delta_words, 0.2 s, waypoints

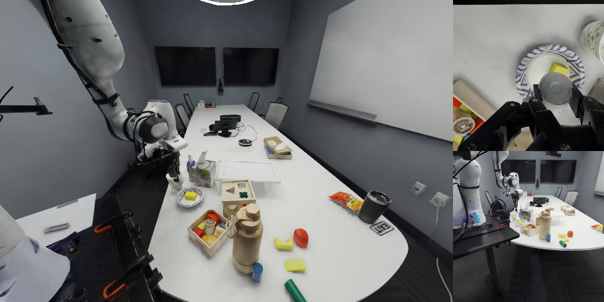R -239 415 548, 2 100 2, -14 -2 99, 36. Camera 597, 0 45 89, 100 1 0

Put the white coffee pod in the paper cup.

R left 20 up 6 away 38 tipnear 1 cw 2 tipleft 1 close 36
